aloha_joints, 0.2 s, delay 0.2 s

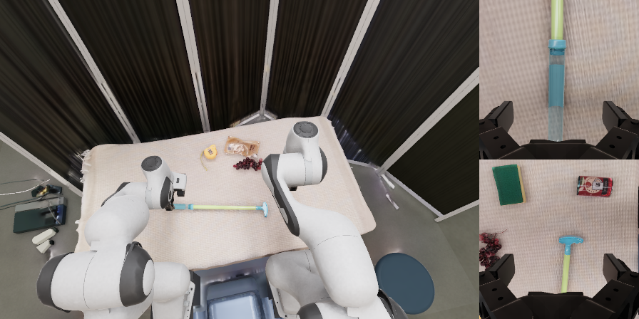R joints 0 -42 0 -152 0 112 46, 333 -250 322, 2 -1 -100, -100 1 -2, 85. L joints -3 -18 -1 -164 -1 146 48, 354 232 144, 0 0 -100, -100 8 0, 85. Camera -93 -36 1256, 49 -3 -87, -7 -100 -1
[-0.044, -0.321, -0.011, -2.857, -0.011, 2.541, 0.830, 1.00, 0.002, -0.725, -0.002, -2.655, -0.004, 1.948, 0.801, 1.00]

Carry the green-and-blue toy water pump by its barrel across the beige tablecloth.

[-0.049, -0.247, -0.014, -2.858, -0.014, 2.616, 0.833, 1.00, 0.002, -0.725, -0.002, -2.655, -0.004, 1.948, 0.801, 1.00]
